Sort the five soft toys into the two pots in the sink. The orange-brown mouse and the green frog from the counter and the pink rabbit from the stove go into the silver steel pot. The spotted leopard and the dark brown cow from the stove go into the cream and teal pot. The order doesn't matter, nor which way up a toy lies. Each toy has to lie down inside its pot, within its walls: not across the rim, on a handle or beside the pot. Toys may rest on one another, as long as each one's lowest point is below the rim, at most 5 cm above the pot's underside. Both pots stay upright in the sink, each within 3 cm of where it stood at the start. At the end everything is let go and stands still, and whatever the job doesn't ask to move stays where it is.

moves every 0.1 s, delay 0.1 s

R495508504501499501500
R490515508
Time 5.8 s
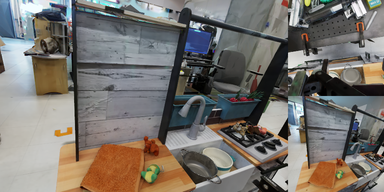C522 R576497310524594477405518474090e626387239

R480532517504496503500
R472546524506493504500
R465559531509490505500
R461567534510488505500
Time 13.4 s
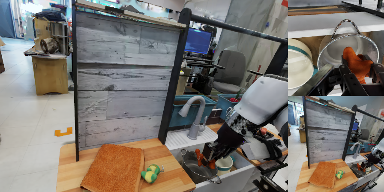C522 R571602350478597510409484462034e618444309

R486542512
R490536514
R493525514
R496517512
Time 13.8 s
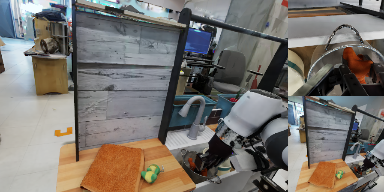C522 R567613350478597509409483462034e615455311

R497510510
R497506509
R498505508
R498505507
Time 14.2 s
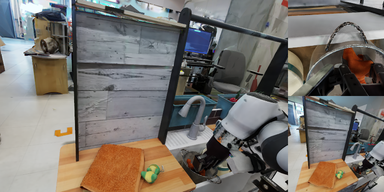C522 R567615351478597509409483462034e615457312

R499505505
R499505503
R500503501
hold
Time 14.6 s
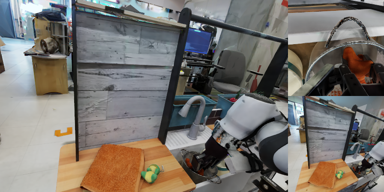C522 R566616353478597510409483462034e615458312

hold
hold
hold
hold
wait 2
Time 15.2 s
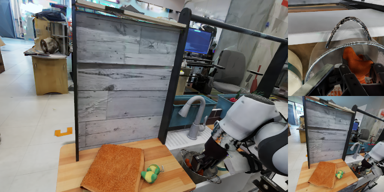C522 R566616353478597510409483462034e615459312

hold
hold
R500498500500501500514
R500498500500501500512
R500498500500501500512
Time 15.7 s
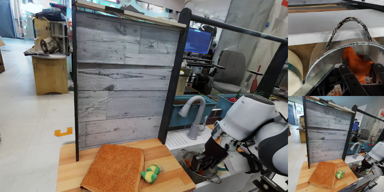C522 R567616353478597510409483462037e614459312

R500498500
R502490499
R504481498
R508465496
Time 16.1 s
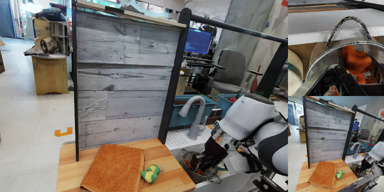C522 R566615353478597511409484463045e614457311

R511451492
R520432490500495499500
R527419489501490497500
R540415495501483495500
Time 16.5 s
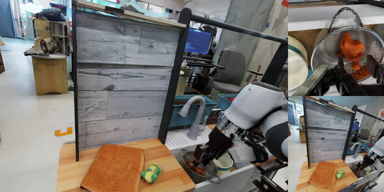C522 R568604354478597512409484462045e617448310

R552416501502479493500
R564429514503475492500
R571443524504472492500
R573462533504469492500
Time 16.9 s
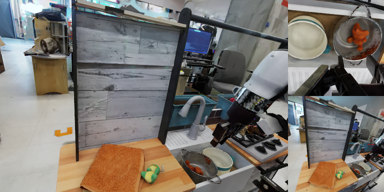C522 R584580361483598512418492444045e637429304

R571476540504468492500
R568485546504468492500
R565489553505468493500
R562491559505469494500
